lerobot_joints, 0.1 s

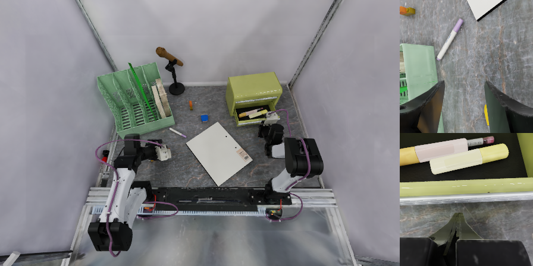R joints -4 94 22 52 -7 -2, 388 -305 48, 94 8 -33, 8 -100 -2, 0. L joints 1 40 31 -39 39 81, 220 227 131, 53 -63 -57, -80 -14 -58, 47. Camera -165 7 948, 49 3 -87, 1 -100 -3
{"right_j1.pos": -3.6, "right_j2.pos": 94.0, "right_j3.pos": 22.2, "right_j4.pos": 51.9, "right_j5.pos": -7.5, "right_j6.pos": -2.2, "right_grip.pos": 0, "left_j1.pos": 1.3, "left_j2.pos": 40.0, "left_j3.pos": 30.6, "left_j4.pos": -38.7, "left_j5.pos": 39.4, "left_j6.pos": 81.0, "left_grip.pos": 56}

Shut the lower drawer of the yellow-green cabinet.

{"right_j1.pos": -1.6, "right_j2.pos": 108.2, "right_j3.pos": 31.1, "right_j4.pos": 65.0, "right_j5.pos": -8.5, "right_j6.pos": -1.2, "right_grip.pos": 0, "left_j1.pos": 1.3, "left_j2.pos": 40.0, "left_j3.pos": 30.6, "left_j4.pos": -38.7, "left_j5.pos": 39.4, "left_j6.pos": 81.0, "left_grip.pos": 57}
